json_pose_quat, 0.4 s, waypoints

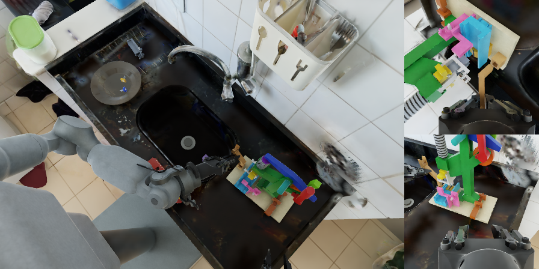R 387 -364 323, 62 35 -70, 50 -87 0, 44. L 528 -81 262, 90 -25 -35, -7 71 -70, 11. Camera 293 -157 1080, 23 25 -94, 73 -68 0
{"right": {"position": [0.387, -0.364, 0.323], "rotation": [0.100, -0.892, -0.236, -0.371], "gripper": 0.044}, "left": {"position": [0.528, -0.081, 0.262], "rotation": [0.484, -0.230, 0.788, -0.302], "gripper": 0.011}}

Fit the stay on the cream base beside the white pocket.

{"right": {"rotation": [0.100, -0.892, -0.236, -0.372], "gripper": 0.045}, "left": {"position": [0.526, -0.080, 0.253], "rotation": [0.477, -0.233, 0.791, -0.303], "gripper": 0.000}}
